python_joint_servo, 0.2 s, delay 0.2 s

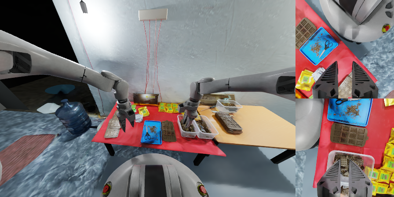R joints 53 -53 -123 -99 22 -34 61, 510 -276 96, 0 0 -100, 100 8 0, 33. L joints -71 43 139 -114 -17 7 -58, 442 173 141, 0 0 -100, -65 76 0, 58. Base. Camera 39 25 657, 84 1 -55, 1 -100 -1
right.servo_j([0.918, -0.932, -2.144, -1.731, 0.376, -0.597, 1.064])
right.gripper.move(0.033)
left.servo_j([-1.248, 0.754, 2.428, -1.984, -0.291, 0.115, -1.010])
left.gripper.move(0.058)
base.move(0.000, 0.000, 0.000)

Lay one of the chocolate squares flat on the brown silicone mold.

right.servo_j([0.917, -0.932, -2.145, -1.730, 0.378, -0.600, 1.060])
right.gripper.move(0.027)
left.gripper.move(0.060)
